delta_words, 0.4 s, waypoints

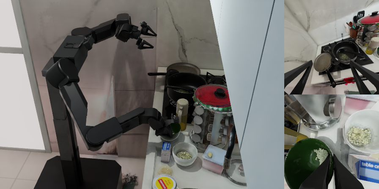R 148 1149 1297, 58 81 5, -10 14 -99, 9. L 66 832 1777, 93 35 -10, -21 31 -92, 99. Camera 1206, 0 56 83, 100 0 0

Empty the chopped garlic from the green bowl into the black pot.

R left 31 up 54 near 15 tipleft 1 close 9 L left 2 down 1 near 1
